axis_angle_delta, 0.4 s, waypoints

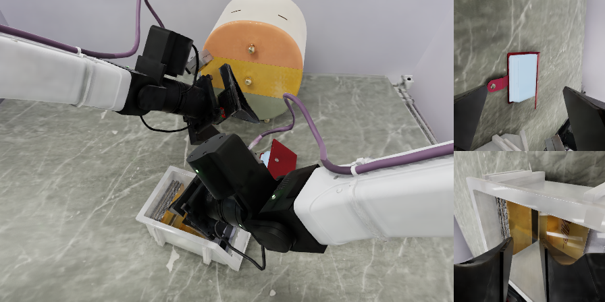R 238 48 55, 54 49 -69, -26 -68 -69, 34. L 406 -46 100, 40 -74 -55, -13 -64 76, 92. Camera -14 -20 501, 66 -1 -75, 1 -100 3

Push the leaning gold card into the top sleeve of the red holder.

right position: 0.0 0.1 -0.2; rotation: 1.00 0.07 -0.05 0.3; gripper: 3.4
left rotation: 0.70 0.63 -0.35 0.1; gripper: 9.2
